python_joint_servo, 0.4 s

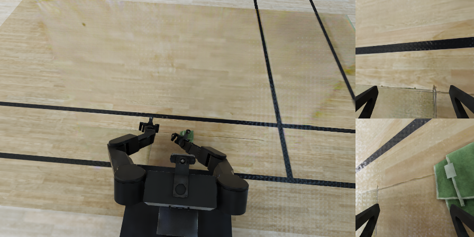R joints -35 1 82 -38 -108 -9 -8, 484 45 60, 63 42 -65, -9 -80 -60, 99. L joints 41 -28 -84 63 72 48 -9, 537 277 140, 72 25 -65, 9 -96 -27, 99. Camera -117 9 1459, 48 3 -88, 9 -100 1
right.servo_j([-0.609, 0.025, 1.427, -0.661, -1.882, -0.153, -0.139])
right.gripper.move(0.099)
left.servo_j([0.722, -0.481, -1.473, 1.094, 1.249, 0.841, -0.152])
left.gripper.move(0.099)

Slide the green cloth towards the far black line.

right.servo_j([-0.595, 0.025, 1.428, -0.659, -1.884, -0.153, -0.134])
